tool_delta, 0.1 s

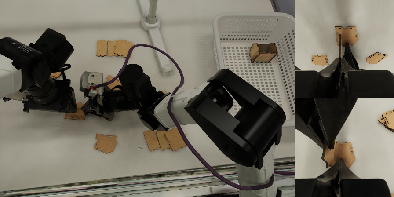R -117 698 238, -95 31 -3, -3 0 100, 0. L -142 650 224, 1 100 2, 8 -2 100, 3. Camera 719, 8 93 37, 100 -9 0

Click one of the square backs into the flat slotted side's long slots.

R493498499500498502500 L502494509502500500497
